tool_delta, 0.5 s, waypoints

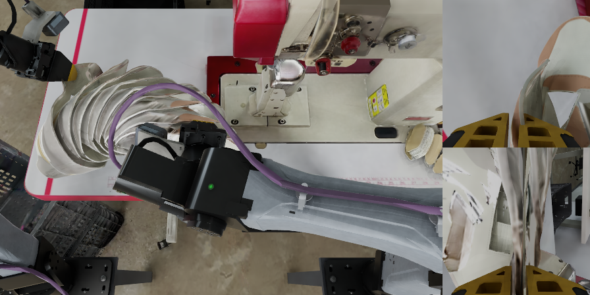R -34 494 226, -4 60 80, 17 -78 60, 5. L -306 545 381, 53 83 17, 81 -43 -39, 3. Camera 697, 0 93 37, 100 0 0

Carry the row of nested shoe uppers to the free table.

R584495541509512493495 L473422470503494490497
